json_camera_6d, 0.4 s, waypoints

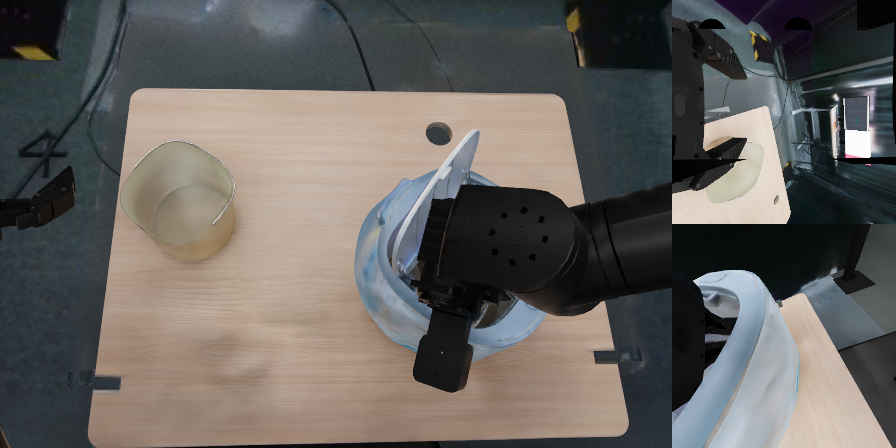R 206 86 717, 44 23 87, -86 -16 48, 7. L -387 -85 693, 16 -54 82, 97 25 -2, 108. Camera 838, 5 -34 -94
{"right": {"position": [0.206, 0.086, 0.717], "rotation": [-0.252, 0.960, -0.124, -0.862, -0.164, 0.480], "gripper": 0.007}, "left": {"position": [-0.387, -0.085, 0.693], "rotation": [0.198, -0.800, -0.566, 0.968, 0.252, -0.018], "gripper": 0.108}}

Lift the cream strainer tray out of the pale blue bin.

{"right": {"position": [0.202, 0.083, 0.719], "rotation": [-0.196, 0.972, -0.128, -0.883, -0.119, 0.453], "gripper": 0.005}, "left": {"position": [-0.387, -0.085, 0.693], "rotation": [0.198, -0.800, -0.566, 0.968, 0.252, -0.018], "gripper": 0.108}}
